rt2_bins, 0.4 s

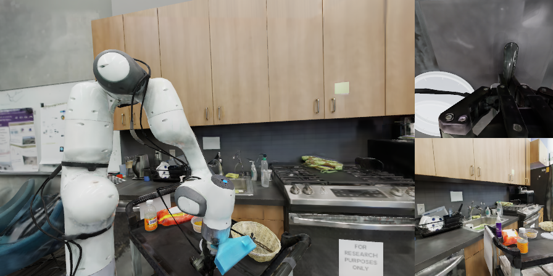R 251 -210 21, 6 23 -97, -97 25 0, 12. Camera -176 -538 495, 81 58 -4, 58 -81 -5

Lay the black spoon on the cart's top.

0 128 128 128 128 128 128 254
